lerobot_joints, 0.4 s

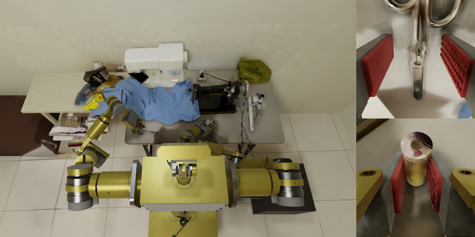R joints -75 112 -165 75 -35 -120 -73, 461 -200 34, 51 -52 -69, -71 -70 1, 18. L joints -118 -74 128 -103 -47 104 -129, 433 260 22, -6 -31 -95, 98 -19 0, 44. Camera -168 13 1335, 46 0 -89, -1 -100 -1
{"right_j1.pos": -74.8, "right_j2.pos": 111.8, "right_j3.pos": -165.1, "right_j4.pos": 74.9, "right_j5.pos": -35.3, "right_j6.pos": -120.1, "right_j7.pos": -73.4, "right_grip.pos": 22, "left_j1.pos": -117.9, "left_j2.pos": -74.5, "left_j3.pos": 128.1, "left_j4.pos": -103.5, "left_j5.pos": -46.9, "left_j6.pos": 103.6, "left_j7.pos": -128.9, "left_grip.pos": 53}

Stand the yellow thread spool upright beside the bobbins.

{"right_j1.pos": -75.8, "right_j2.pos": 112.4, "right_j3.pos": -163.9, "right_j4.pos": 74.9, "right_j5.pos": -37.3, "right_j6.pos": -119.7, "right_j7.pos": -74.6, "right_grip.pos": 48, "left_j1.pos": -117.9, "left_j2.pos": -74.5, "left_j3.pos": 128.1, "left_j4.pos": -103.5, "left_j5.pos": -46.9, "left_j6.pos": 103.6, "left_j7.pos": -128.9, "left_grip.pos": 52}
